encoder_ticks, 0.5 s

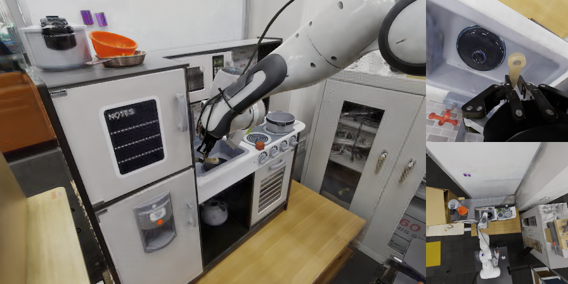R joints -1 43 2 -91 7 154 -29, 784 25 15, 34 10 -93, -40 92 -5, 19. Camera 221 457 469, 67 -57 -48, -66 -75 -3
2040,2540,2072,1010,2127,3800,1714,19

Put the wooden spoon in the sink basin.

2051,2583,2063,1028,2120,3828,1730,0
